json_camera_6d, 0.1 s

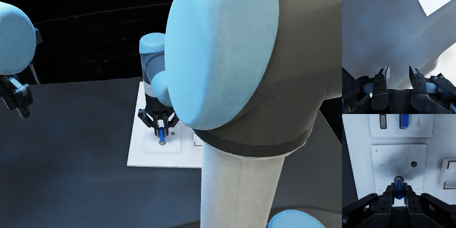R -28 52 846, 3 76 65, 100 0 -5, 15. L -318 -17 578, -3 68 73, 82 43 -37, 36. Camera 723, 0 -68 -73
{"right": {"position": [-0.028, 0.052, 0.846], "rotation": [0.033, -0.652, 0.758, 0.999, -0.003, -0.046], "gripper": 0.015}, "left": {"position": [-0.318, -0.017, 0.578], "rotation": [0.565, -0.594, 0.573, 0.825, 0.428, -0.370], "gripper": 0.036}}

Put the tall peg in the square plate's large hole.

{"right": {"position": [-0.027, 0.059, 0.849], "rotation": [0.034, -0.649, 0.760, 0.999, -0.004, -0.048], "gripper": 0.000}, "left": {"position": [-0.318, -0.017, 0.578], "rotation": [0.565, -0.594, 0.573, 0.825, 0.428, -0.370], "gripper": 0.036}}
